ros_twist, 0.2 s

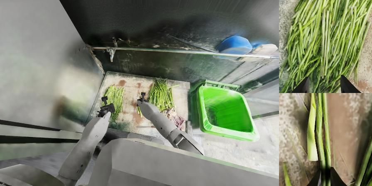R 466 121 14, 33 3 -94, 11 -99 1, 12. L 323 386 150, 45 26 -85, 49 -87 0, 39. Base. Head 13 66. Camera 140 75 943, 42 10 -90, 22 -97 0

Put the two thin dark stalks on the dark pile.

right_twist: {linear: {x: 0.002, y: -0.012, z: 0.029}, angular: {x: -0.01, y: 0.00, z: 0.00}}
right_gripper: {position: 0.006}
left_twist: {linear: {x: 0.000, y: 0.000, z: 0.000}, angular: {x: 0.00, y: 0.00, z: 0.00}}
left_gripper: {position: 0.040}
cmd_vel: {linear: {x: 0.000, y: 0.000}, angular: {z: 0.00}}
head: {pan: 0.00, tilt: 0.00}
